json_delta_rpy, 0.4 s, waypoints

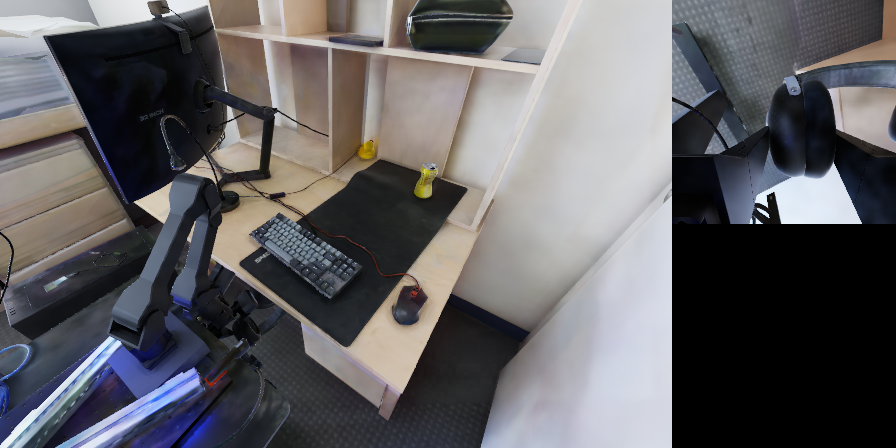R 180 14 -159, 28 -10 -96, 90 -31 29, 45. Camera -6 -467 618, 63 42 -65, 56 -83 0

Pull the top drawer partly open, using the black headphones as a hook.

{"arm": {"position": {"x": 22.2, "y": 3.0, "z": 0.0}, "rotation": {"roll": 1.4, "pitch": -2.7, "yaw": 12.7}, "grip": 0.02}}
